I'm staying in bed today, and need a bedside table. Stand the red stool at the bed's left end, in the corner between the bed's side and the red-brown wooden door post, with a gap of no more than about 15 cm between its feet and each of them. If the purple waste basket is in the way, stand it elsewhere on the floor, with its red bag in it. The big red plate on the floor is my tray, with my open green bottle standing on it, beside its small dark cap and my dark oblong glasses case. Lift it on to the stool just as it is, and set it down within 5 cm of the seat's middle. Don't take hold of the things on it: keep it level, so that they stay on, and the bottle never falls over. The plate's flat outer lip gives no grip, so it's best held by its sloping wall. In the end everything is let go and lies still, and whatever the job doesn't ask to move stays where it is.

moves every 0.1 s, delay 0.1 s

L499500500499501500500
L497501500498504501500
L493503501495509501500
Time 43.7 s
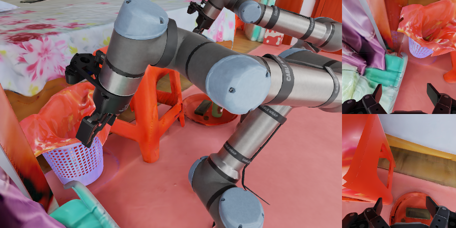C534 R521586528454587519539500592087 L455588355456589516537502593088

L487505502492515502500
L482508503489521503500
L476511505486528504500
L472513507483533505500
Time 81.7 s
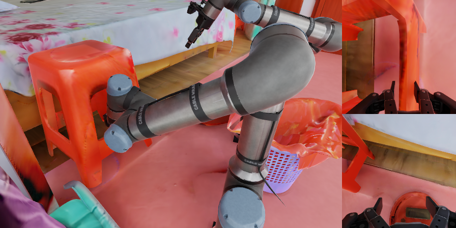C534 R521586528454587519539500592087 L442649427478592532573537443038

L493500489
L497500495
hold
hold
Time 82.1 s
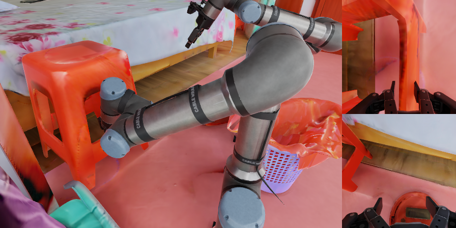C534 R521586528454587519539500592087 L439649423477592532572538442038

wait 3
L500504501
L500506501
L500509501
L499510501
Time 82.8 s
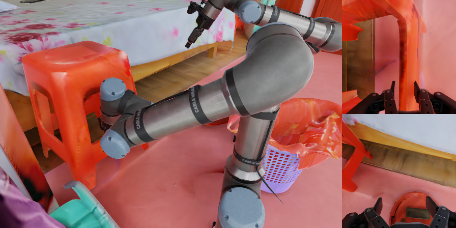C534 R521586528454587519539500592087 L439650423478592532572538442038

L500511501
L499510500
L500509500
L499508500
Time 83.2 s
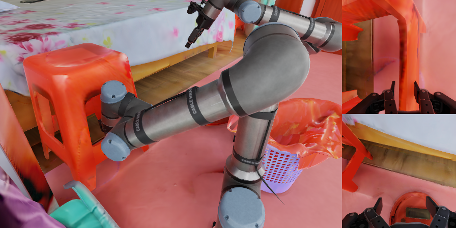C534 R521586528454587519539500592087 L440652423478592532572538442038

L499508500
L499507500
L499507500
L499506500
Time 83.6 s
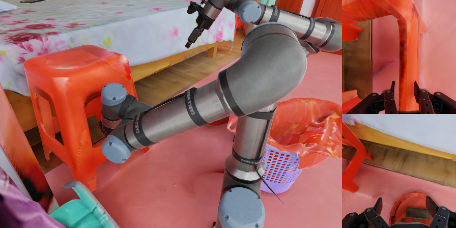C534 R521586528454587519539500592087 L440654423478592533572538442038

L499505501
L499505501
L499505501
L499505500
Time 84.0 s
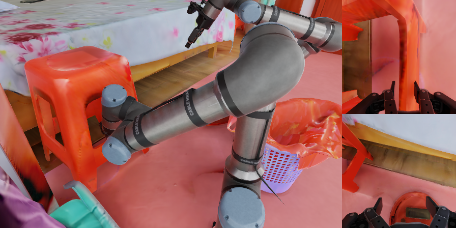C534 R521586528454587519539500592087 L440655423478592533572538442038

L499505500
L499505500
L499505500
L499504501
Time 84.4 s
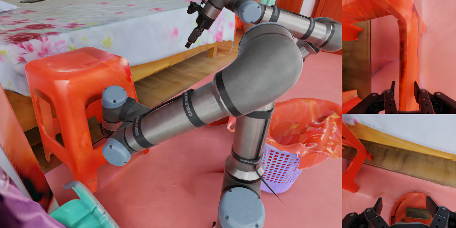C534 R521586528454587519539500592087 L440656423478592533572538442038

L499504501
L499504500
L500504500
L500503500
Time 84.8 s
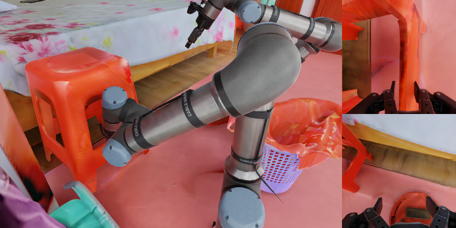C534 R521586528454587519539500592087 L439656423477592533572538442038

L500503500
L500503500
L500503500
L500503500
L500503500
L500503500
L500503500
L500503500
L500503500
L500503500
L500503500
L501503500500500499540
L501502499500500499540
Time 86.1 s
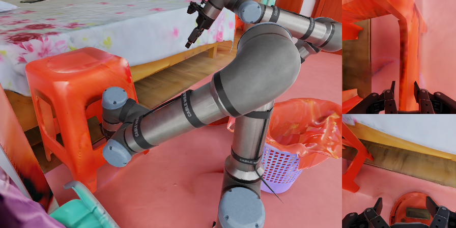C534 R521586528454587519539500592087 L439656423477592533572539442038

L501502499500500499540
L501502499500500499540
L501502499500500499540
L501501499500500500532
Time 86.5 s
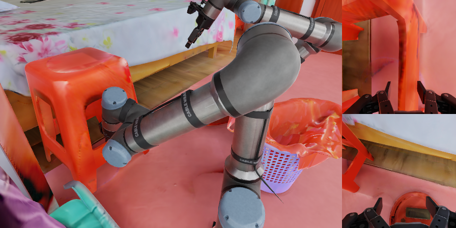C534 R521586528454587519539500592087 L439657423478592533572539442063

L501501499500500500518
L501500499500500500510
L503495496500500500508
L505489494
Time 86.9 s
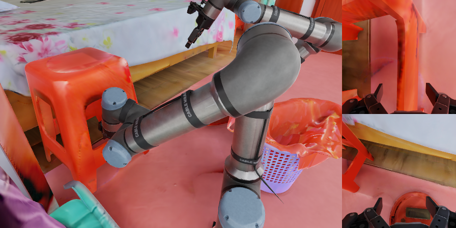C534 R521586528454587519539500592087 L440657423478592533572538442086

L507485492
L509482491
L509481490
L510480490
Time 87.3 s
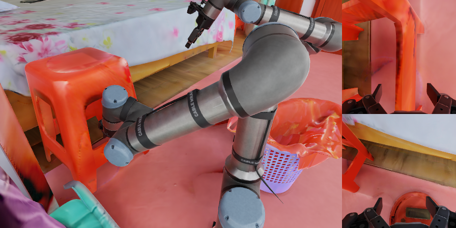C534 R521586528454587519539500592087 L441654421478592533572538442087

L510480490
L509481491
L507486493
L504490495
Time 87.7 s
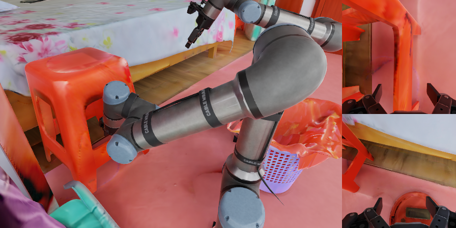C534 R521586528454587519539500592087 L443649418478592533572538442087

L503495497
L501497499
hold
hold
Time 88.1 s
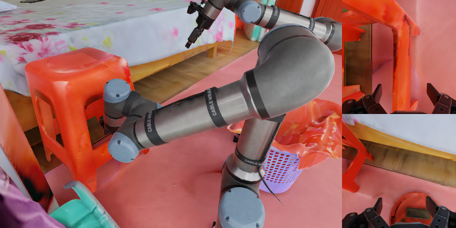C534 R521586528454587519539500592087 L444647417478592533572538442087

hold
L510494490
L534486470
L559482452
L566484450
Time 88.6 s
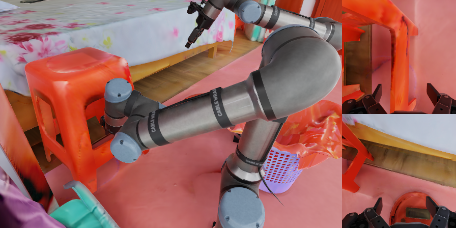C534 R521586528454587519539500592087 L447646415478592533572538442087

L554489461
L536495475
L520498487
L510500494
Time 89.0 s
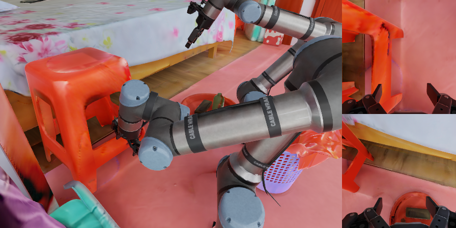C534 R521586528454587519539500592087 L459642404478592533572539442087

L505500497
L502501499
hold
hold
